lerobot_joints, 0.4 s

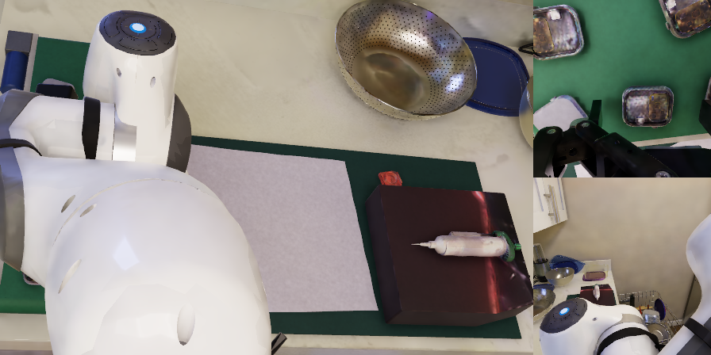R joints 67 12 17 -121 -4 132 100, 560 -67 63, -3 4 -100, 97 -24 -3, 87. Camera 145 -9 859, 49 -30 -82, -16 -96 25
{"j1.pos": 66.5, "j2.pos": 11.7, "j3.pos": 16.5, "j4.pos": -121.3, "j5.pos": -3.9, "j6.pos": 131.7, "j7.pos": 100.5, "grip.pos": 99}

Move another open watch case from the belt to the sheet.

{"j1.pos": 66.8, "j2.pos": 10.2, "j3.pos": 16.3, "j4.pos": -123.7, "j5.pos": -6.1, "j6.pos": 134.2, "j7.pos": 101.6, "grip.pos": 100}
